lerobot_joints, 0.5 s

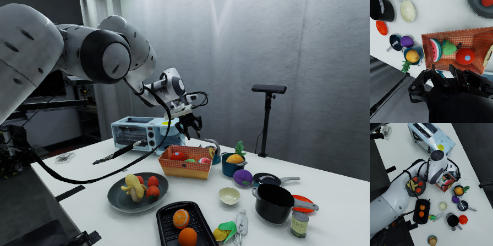R joints 1 46 18 -74 -36 124 10, 774 131 186, 22 -23 -95, -35 89 -29, 51. Camera 110 -418 499, 71 65 -27, 66 -75 -5
{"j1.pos": 0.8, "j2.pos": 46.1, "j3.pos": 18.3, "j4.pos": -74.2, "j5.pos": -35.8, "j6.pos": 124.3, "j7.pos": 9.9, "grip.pos": 58}

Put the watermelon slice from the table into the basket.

{"j1.pos": -1.5, "j2.pos": 36.5, "j3.pos": 19.6, "j4.pos": -86.6, "j5.pos": -34.7, "j6.pos": 126.5, "j7.pos": 11.5, "grip.pos": 58}
